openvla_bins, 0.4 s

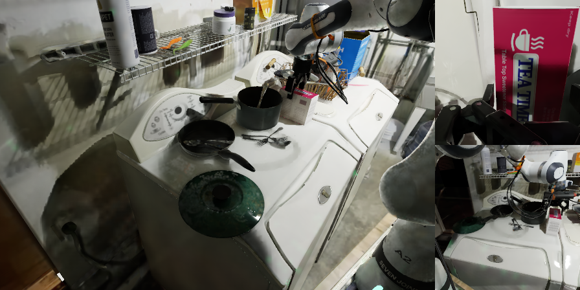R 327 -211 1053, 0 74 67, -70 48 -53, 81. Camera 541, 1 -81 -58

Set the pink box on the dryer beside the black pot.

128 128 128 130 128 128 255
